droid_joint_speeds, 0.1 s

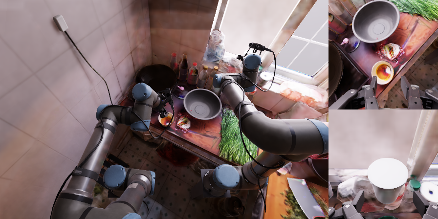R joints -89 -97 -102 -20 66 18, 681 -518 1111, 72 -41 -56, -49 -87 1, 88. L joints -98 -63 -123 -63 73 66, 349 25 1027, 29 -36 -89, -94 -26 -20, 49. Camera -157 40 1809, 54 -1 -84, 0 -100 1

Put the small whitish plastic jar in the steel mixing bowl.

[-0.04, -0.10, 0.05, 0.06, 0.03, -0.03, 0.00, 0.00, 0.00, 0.00, 0.00, 0.00, 0.00, 0.45]
